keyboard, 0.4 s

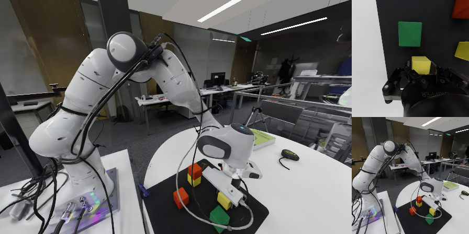R 198 514 318, -4 100 -2, -55 -1 84, 65. Camera 540, -1 37 93, 100 3 0

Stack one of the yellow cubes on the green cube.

> r3 x51
